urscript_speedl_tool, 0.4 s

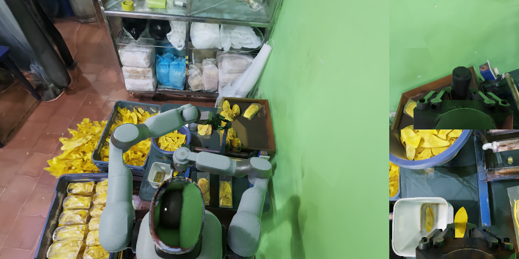R -75 1207 520, -15 97 17, 96 18 -20, 20. L 232 1026 731, 82 55 16, -13 45 -88, 29. Camera 1387, 2 83 56, 100 -3 0

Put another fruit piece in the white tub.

speedl(in_tool([-0.052, -0.189, 0.088, 0.12, -0.11, -0.04]), a=5) # right
rq_move(218) # right
speedl(in_tool([0.000, 0.000, 0.000, 0.00, 0.00, 0.00]), a=5) # left
rq_move(255) # left
